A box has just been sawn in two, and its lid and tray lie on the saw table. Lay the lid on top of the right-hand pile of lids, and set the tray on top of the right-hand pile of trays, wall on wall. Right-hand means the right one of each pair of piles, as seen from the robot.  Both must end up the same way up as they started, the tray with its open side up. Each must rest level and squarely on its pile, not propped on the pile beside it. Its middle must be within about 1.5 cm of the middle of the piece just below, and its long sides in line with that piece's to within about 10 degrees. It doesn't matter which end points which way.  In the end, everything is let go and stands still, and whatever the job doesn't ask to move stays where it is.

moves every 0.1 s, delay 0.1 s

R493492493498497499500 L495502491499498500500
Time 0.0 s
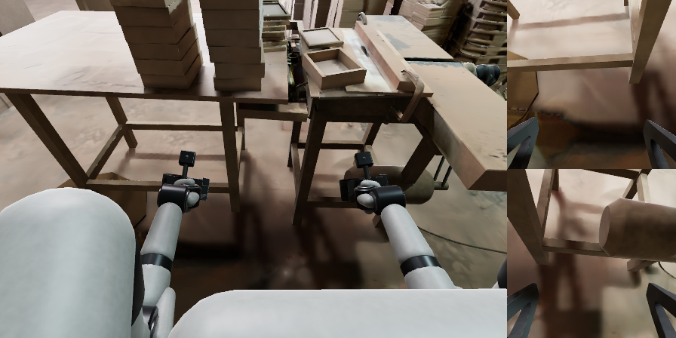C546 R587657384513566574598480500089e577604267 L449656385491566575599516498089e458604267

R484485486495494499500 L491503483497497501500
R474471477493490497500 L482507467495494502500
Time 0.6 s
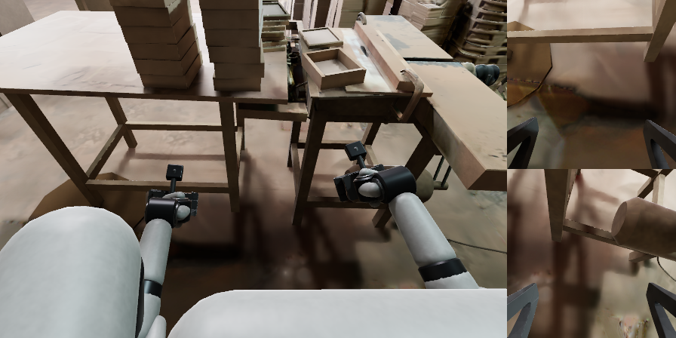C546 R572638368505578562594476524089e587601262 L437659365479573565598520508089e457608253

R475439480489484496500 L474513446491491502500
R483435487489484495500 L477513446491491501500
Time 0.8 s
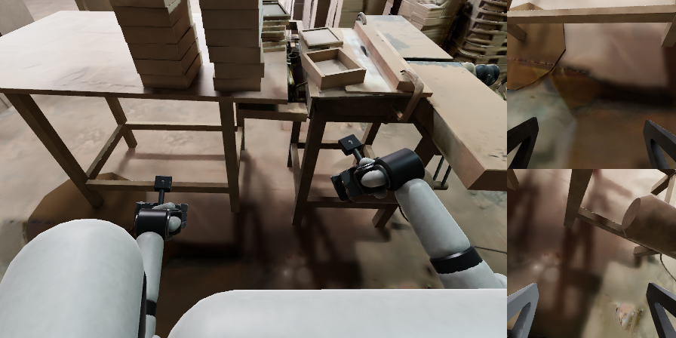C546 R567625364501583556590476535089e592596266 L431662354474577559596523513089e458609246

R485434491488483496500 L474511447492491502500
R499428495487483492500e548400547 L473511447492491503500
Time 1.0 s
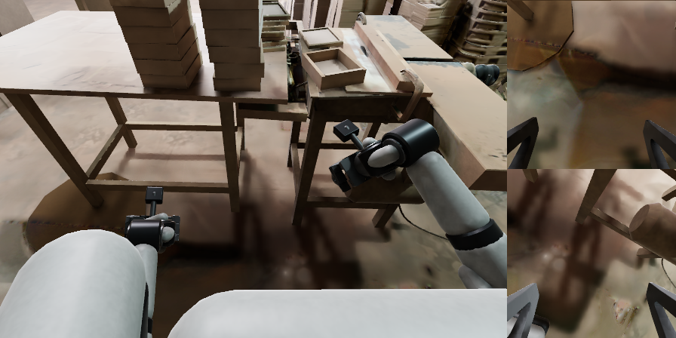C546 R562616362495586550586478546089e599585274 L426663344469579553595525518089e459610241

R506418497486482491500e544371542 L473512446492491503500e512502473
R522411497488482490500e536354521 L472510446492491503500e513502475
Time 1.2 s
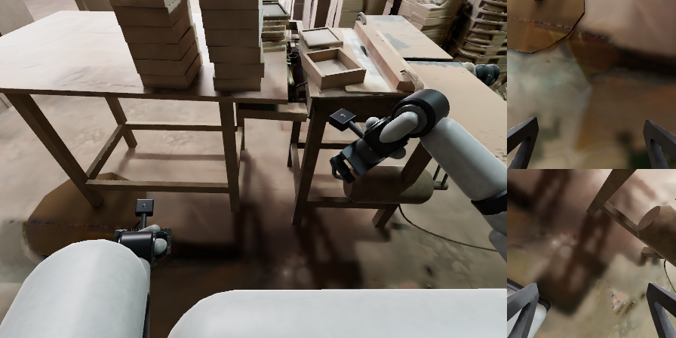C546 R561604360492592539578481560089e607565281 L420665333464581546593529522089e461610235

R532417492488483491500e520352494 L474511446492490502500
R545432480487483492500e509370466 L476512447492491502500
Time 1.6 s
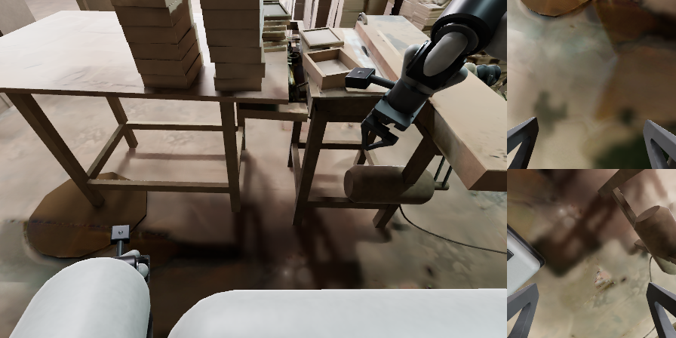C546 R571581354493598521559487580089e613521275 L409669312456584532589535530089e463610226

R567461457487484493500 L476510449492491502500
R561472461490489494500 L480509456493492502500
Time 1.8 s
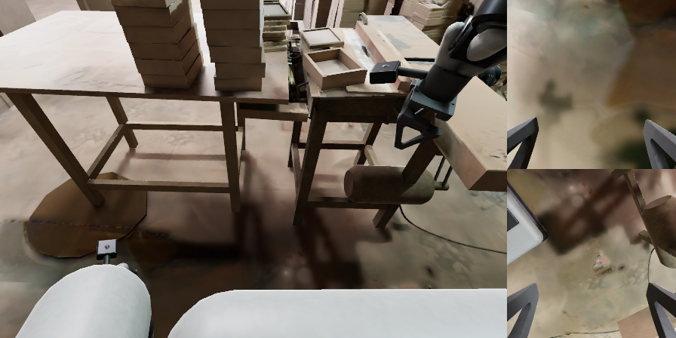C546 R584573346496599511547493588089e614510264 L404671302452585524586539533089e464609223

R548484467492491495500 L482508461494493501500
R532495473493493497500 L487506471496495500500
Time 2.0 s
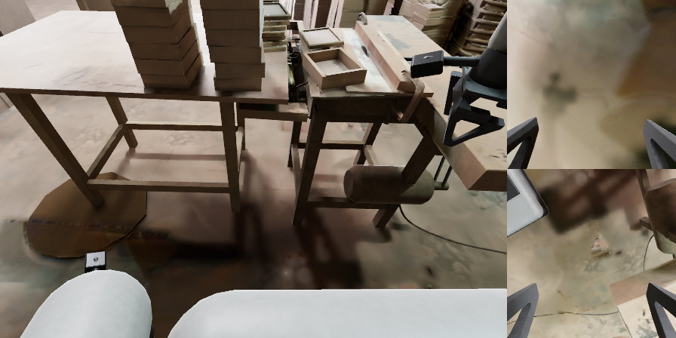C546 R594569340499600505541495591089e614505254 L400671295450584519584541536089e464608220

R523496481495496498500 L491506477496496500500
R512497490497498499500 L497505488
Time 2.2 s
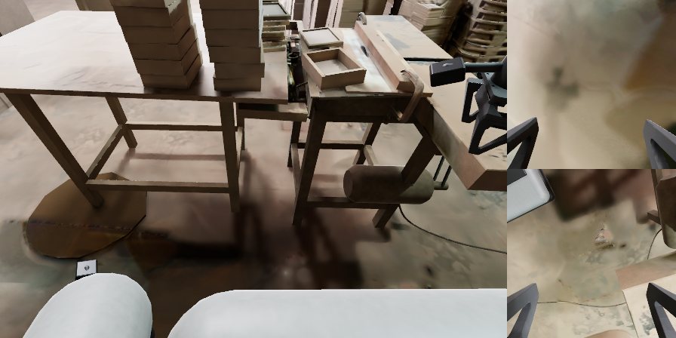C546 R598569336500600502538498592089e615504250 L398672291449585516583543537089e465608219

R504500495 L499503494
R500503497 L499502497
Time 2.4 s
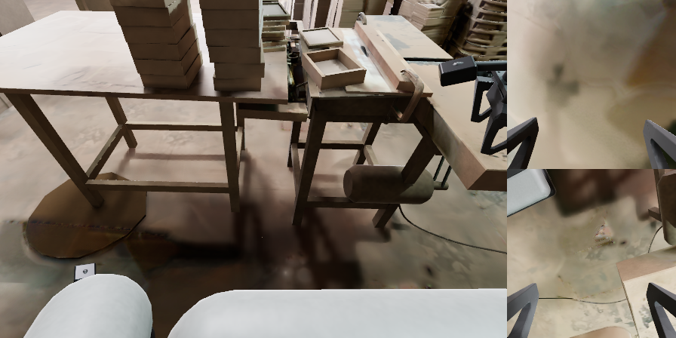C546 R599568335500600501537499593089e615504249 L398672290449585515583543537089e465608219

R500502498 L499502497
R500502498 L499502497
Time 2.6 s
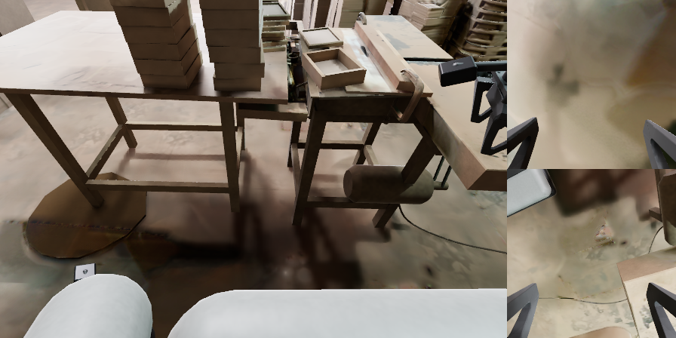C546 R599568335500600501537499593089e615504249 L398672290449585515583543537089e465608219

R500502498 L499501497
R500502499 L500501498
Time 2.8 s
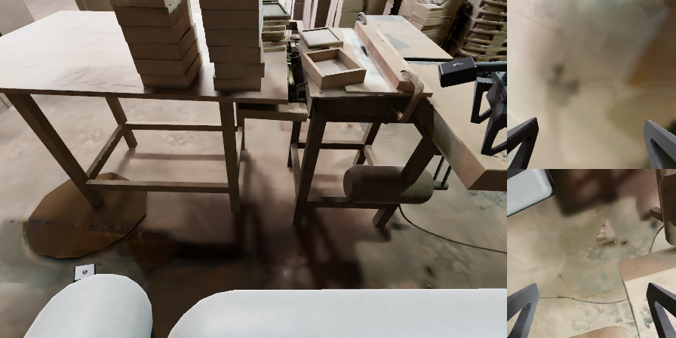C546 R599569335500600501537499593089e615504249 L398672290449585515583543537089e465608219

hold
hold
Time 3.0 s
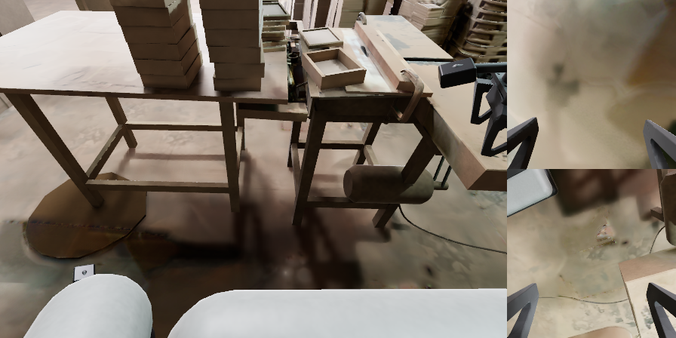C546 R599569335500600500537500593089e615504249 L398673290450585515583542537089e465608219

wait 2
R500493500e500493499 L500494500e500493499
R500486500e500486499 L500486500e500486500
R500479500e500480499 L499480500e500480499
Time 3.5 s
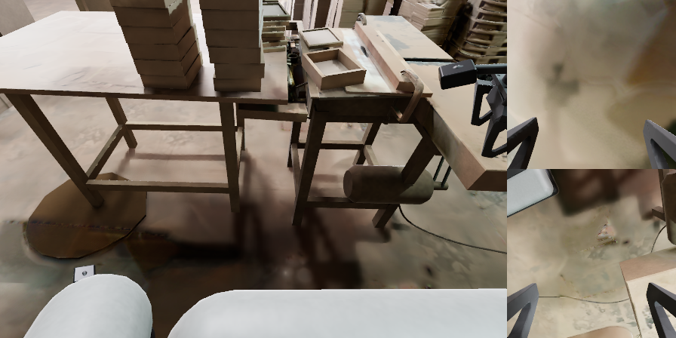C546 R600569334500600500538500593089e615504249 L398673289450585514583542537089e465608219

R500476501e500478499 L499477501e500478500
R499477501e500478499 L499477501e500478500
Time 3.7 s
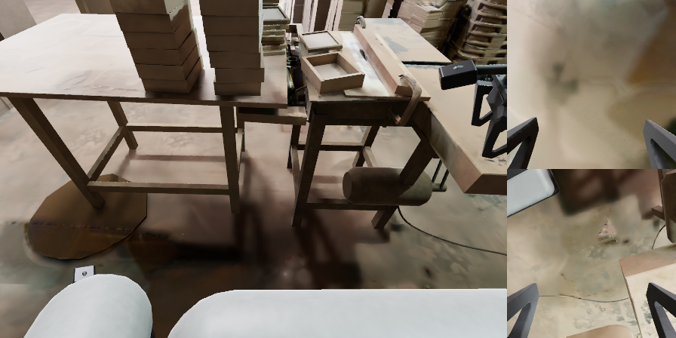C546 R600569334500600500538500593089e615504249 L398673289450585514583542537089e465608219

R499477501e500478500 L500477501e500478500
R500477501e500478499 L500477501e500478500
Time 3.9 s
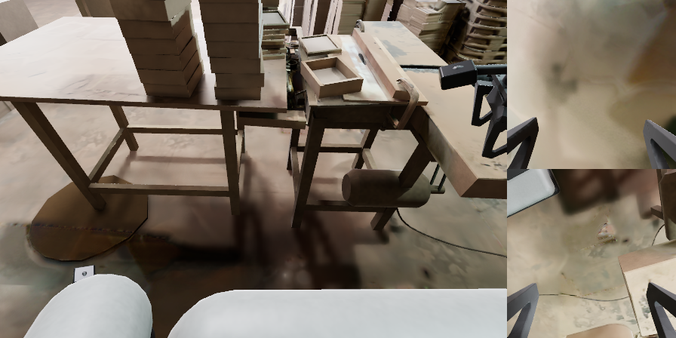C546 R600569334500600500538500593089e615504249 L398673289450585514583542537089e465608219

R500477501e500478499 L500477501e500478500
R500477501e500478499 L500477502e500478500
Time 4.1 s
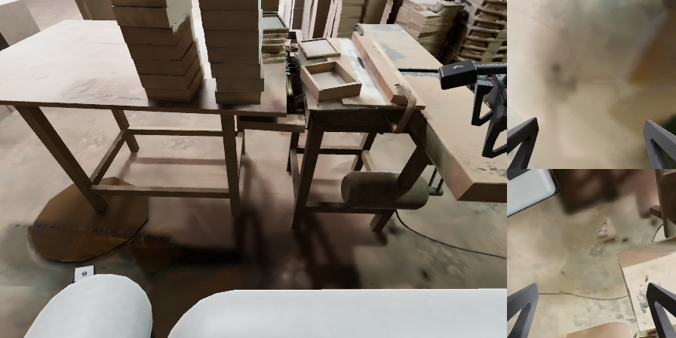C546 R600569334500600500538500593089e614504249 L398673289450585514583542537089e465608219

R500477500e500478499 L500477501e500478500
R500477500e500478499 L500477501e500478500
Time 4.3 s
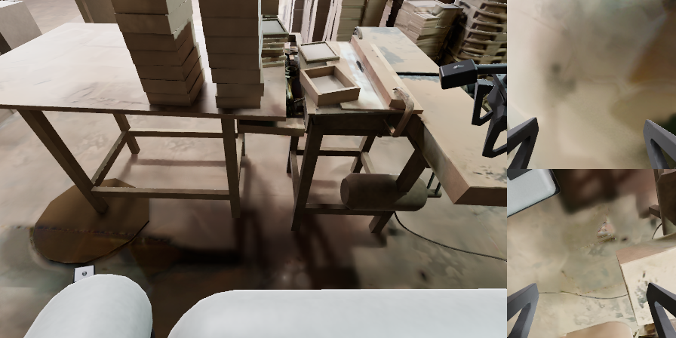C546 R600569334500600500538500593089e614504249 L398673289450585514583542537089e465608219

R499477501e500478500 L499477501e500478500
R499478501e500478500 L499477501e500478500
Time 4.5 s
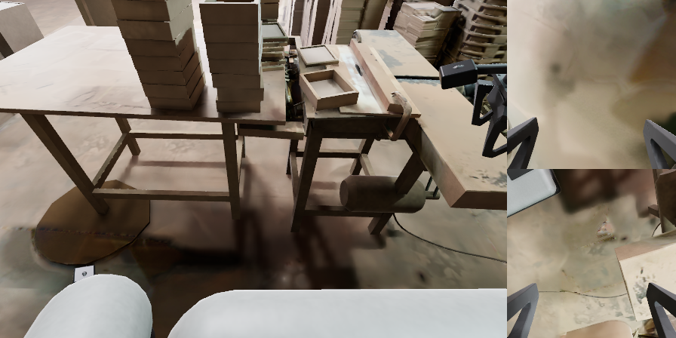C546 R600569334500600500538500593089e614504249 L398673289450585514583542537089e465608219

R499477501e500478500 L500477501e500478500
R499478500e500478499 L500477501e500478500
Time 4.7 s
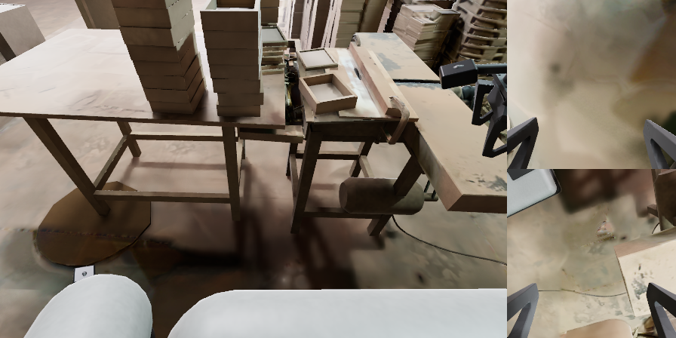C546 R600569334500600500538500593089e614504249 L398673289450585514583542537089e465608219

R499478500e500478499 L500477501e500478500
R500478501e500478500 L500477501e500478500
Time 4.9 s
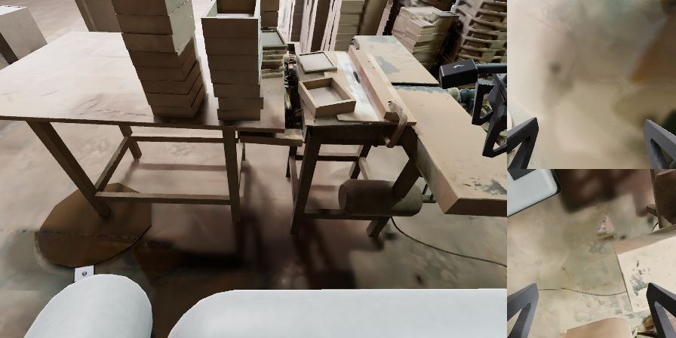C546 R600569334500600500538500593089e614504249 L398673289450585514583542537089e465608219

R499478501e500479500 L499477501e500478500
R500478500e500479499 L499477501e500478500
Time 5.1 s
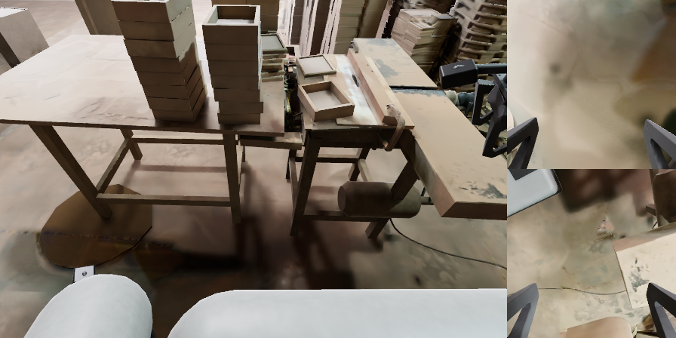C546 R600569334500600500538500593089e614504249 L398673289450585514583542537089e465608219

R499478500e500479499 L500477501e500478500
R499477501e500478500 L500477502e500478500
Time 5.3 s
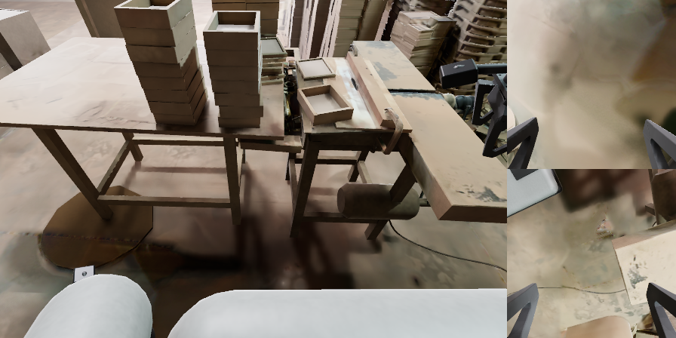C546 R600569334500600500538500593089e614504249 L398673289450585514583542537089e465608219

R499477501e500478500 L500477502e500478500
R500478500e500478500 L500477502e500478500
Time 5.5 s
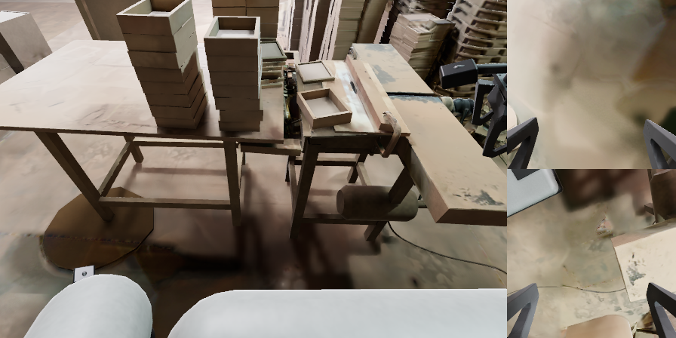C546 R600569334500600500538500593089e614504249 L398673289450585514583542537089e465608219

R499478500e500479500 L499477501e500478500
R499478501e500479500 L499477501e500478500
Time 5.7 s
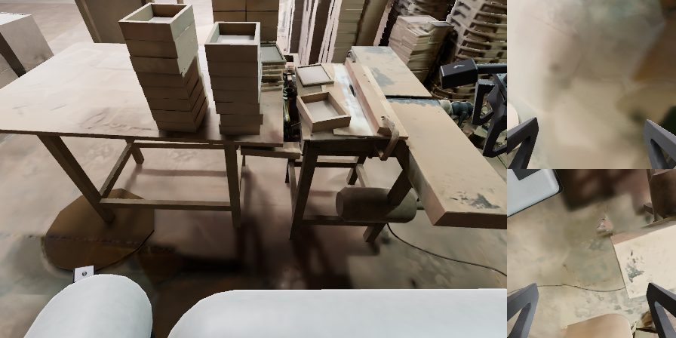C546 R600569334500600500538500593089e614504249 L398673289450585514583542537089e465608219

R499478501e500478500 L500477502e500478500
R499484500e500484500 L500483502e500484500
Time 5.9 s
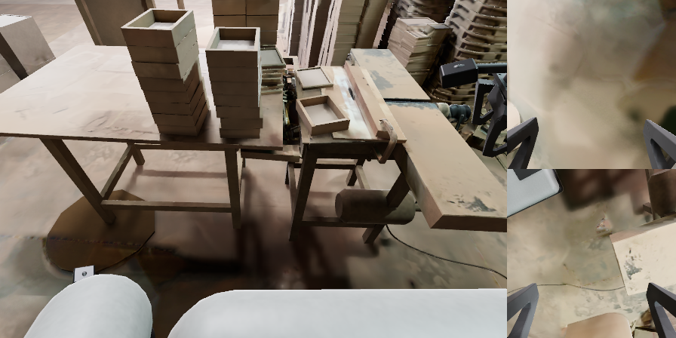C546 R600569334500600500538500593089e614504249 L398673289450585514583542537089e465608219

R499491500e500491500 L500490501e500491500
R500497500e500497500 L499495501e500496500
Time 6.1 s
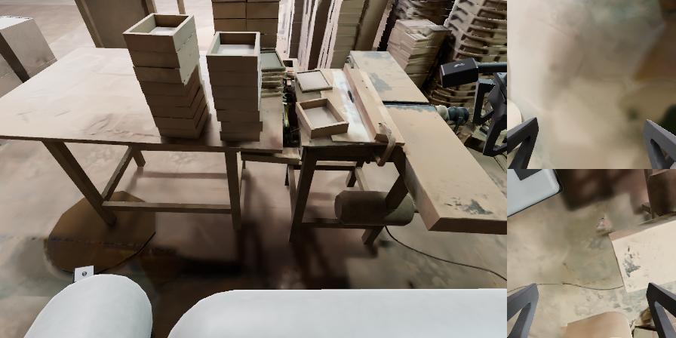C546 R600568334501600500538499593089e614504249 L398673289450585514583542537089e465608219

Re501499500 L499497501e500498500
Re501499500 L500498501e500498500
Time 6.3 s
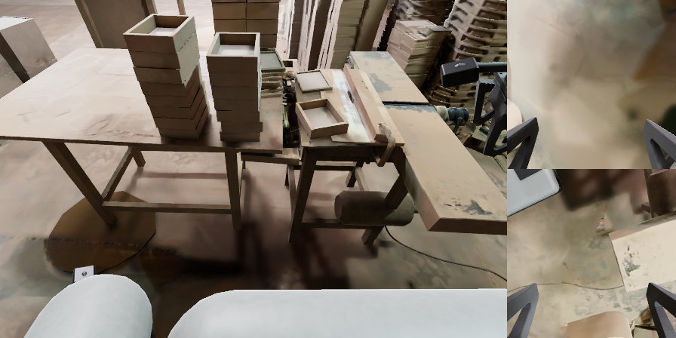C546 R600568334501600500538499593089e614503249 L398673289450585514583542537089e465608219

Re500499500 L500498502e500498500
L500497501
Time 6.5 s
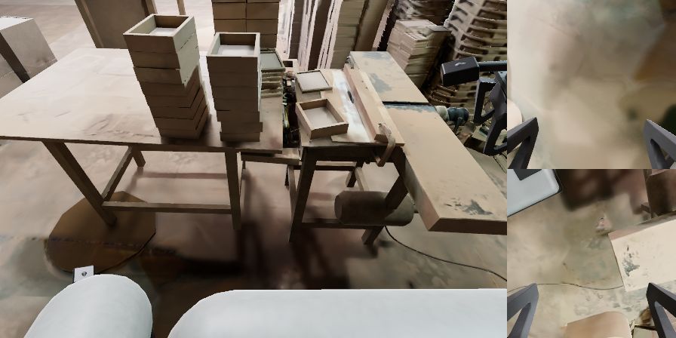C546 R600568335501600501538499593089e614503249 L398673289450585514583542537089e465608219

L500498501
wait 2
B505500502
B510500503
B515500505
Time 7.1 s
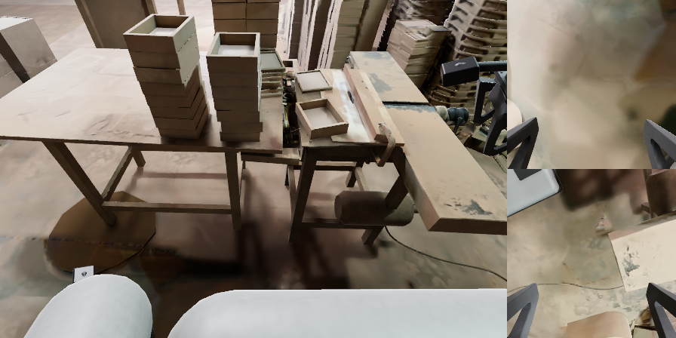C546 R600568335501600501538499593089e614503249 L398673289450585514583542537089e465608219

B518500505
B519500506
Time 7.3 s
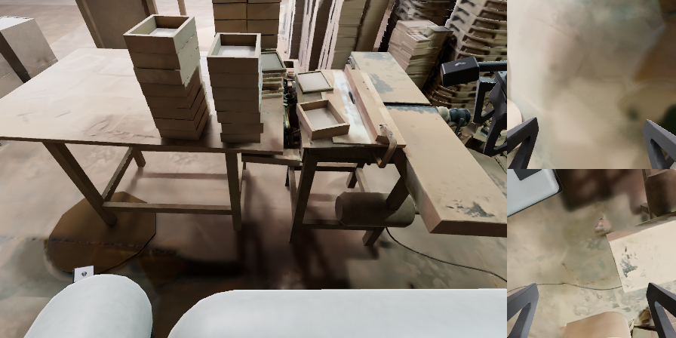C546 R600568335501600501538499593089e614503249 L398673289450585514583542537089e465608219

B519501506
B519501506
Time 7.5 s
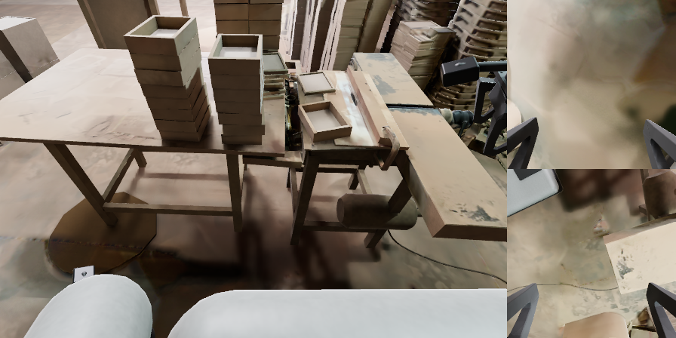C546 R600568335501600501538499593089e614503249 L398673289450585514583542537089e465608219

B519501506
B519501506
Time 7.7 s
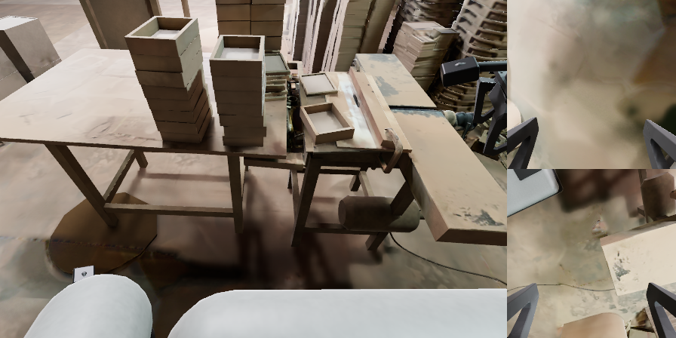C546 R600568335501600501538499593089e614503249 L398673289450585514583542537089e465608219

B519500506
B519500506
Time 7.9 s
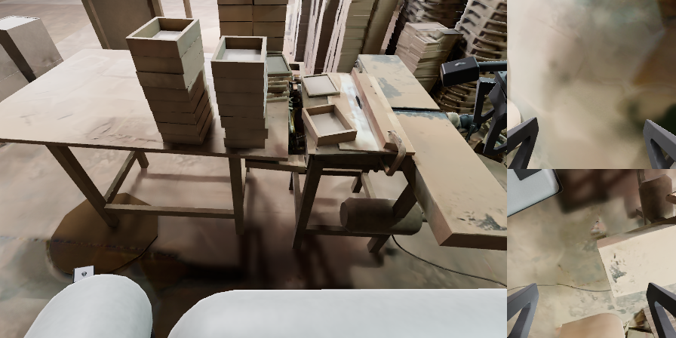C546 R600568335501600501538499593089e614503249 L398673289450585514583542537089e465608219

B519500506
B520501506
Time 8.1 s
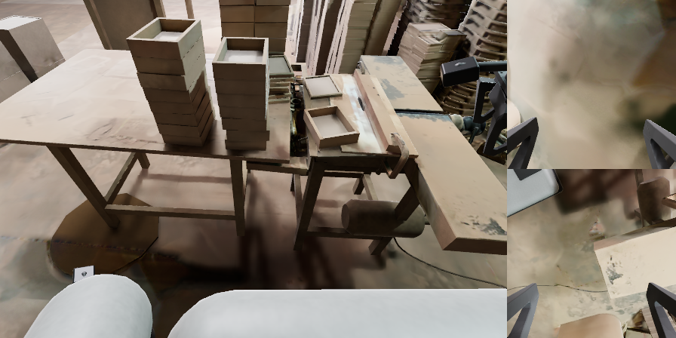C546 R600568335501600501538499593089e614503249 L398673289450585514583542537089e465608219

B520501506
B520501506
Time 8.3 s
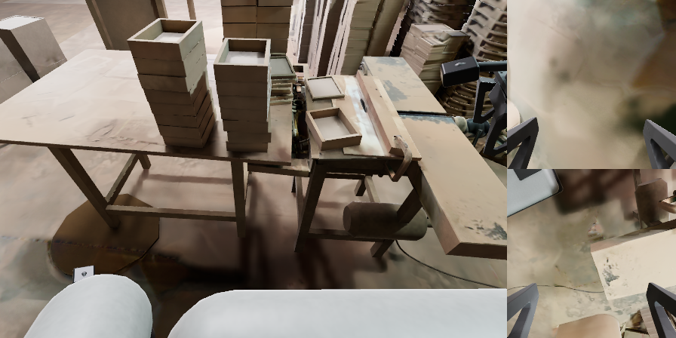C546 R600568335501600501538499593089e614503249 L398673289450585514583542537089e465608219

B519501506
B519501506
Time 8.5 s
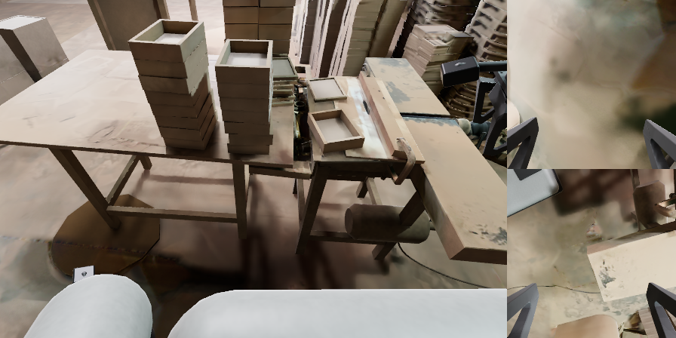C546 R600568335501600501538499593089e614503249 L398673289450585514583542537089e465608219

B519501506
B519501506
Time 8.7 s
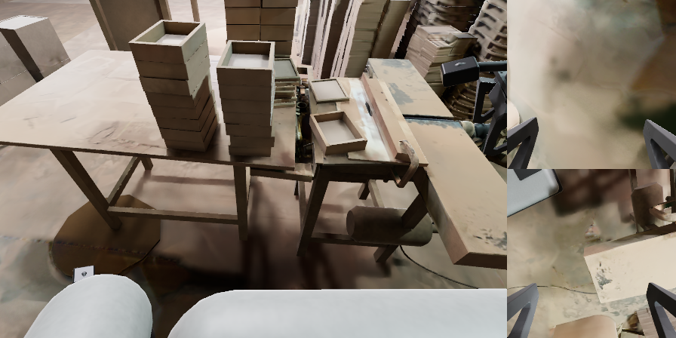C546 R600568335501600501538499593089e614503249 L398673289450585514583542537089e465608219

B519501506
B519501506
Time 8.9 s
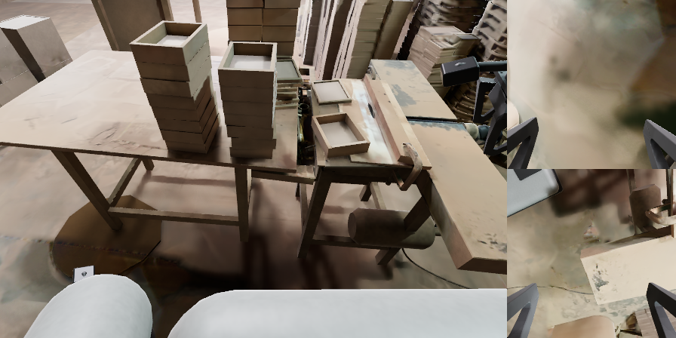C546 R600568335501600501538499593089e614503249 L398673289450585514583542537089e465608219

B519501506
B519500506
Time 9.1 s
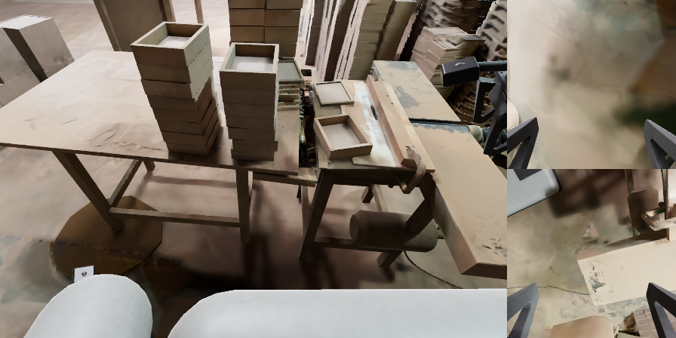C546 R600568335501600501538499593089e614503249 L398673289450585514583542537089e465608219

B519500506
B519500506
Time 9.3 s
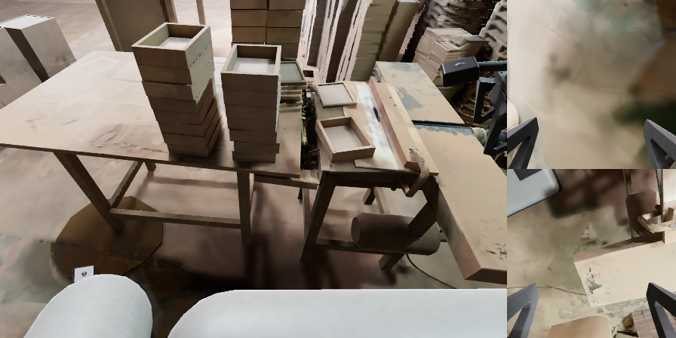C546 R600568335501600501538499593089e614503249 L398673289450585514583542537089e465608219

B519501506
B519501506
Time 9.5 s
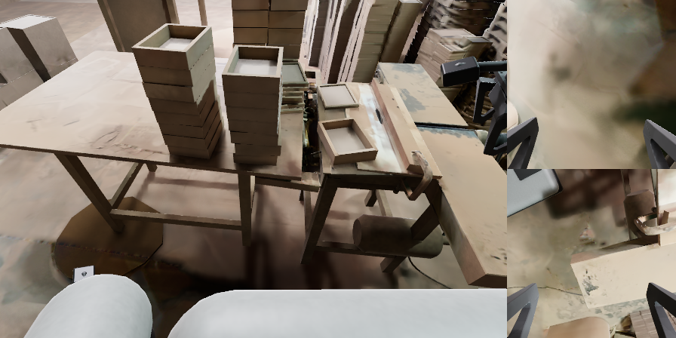C546 R600568335501600501538499593089e614503249 L398673289450585514583542537089e465608219

B519501506
B519501506
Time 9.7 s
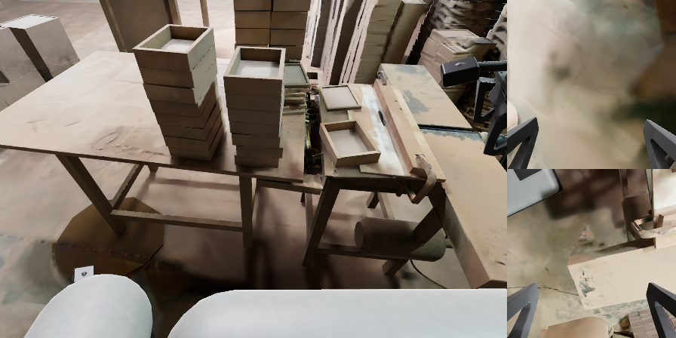C546 R600568335501600501538499593089e614503249 L398673289450585514583542537089e465608219

B519501506
B520501506
